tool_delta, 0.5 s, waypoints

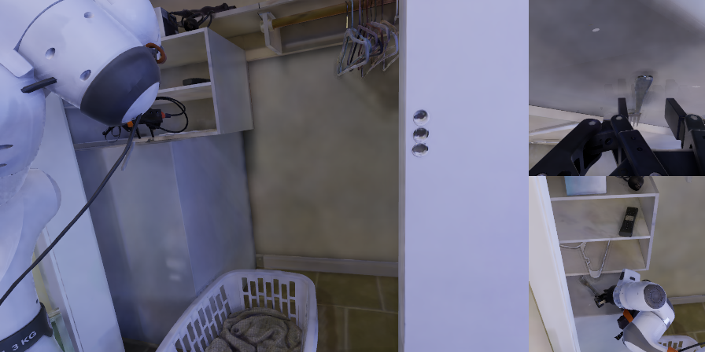R -424 -3 929, -23 68 70, -95 0 -31, 40. Camera 835, -2 20 98, 99 10 0

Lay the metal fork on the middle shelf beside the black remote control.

R502499526500498500496
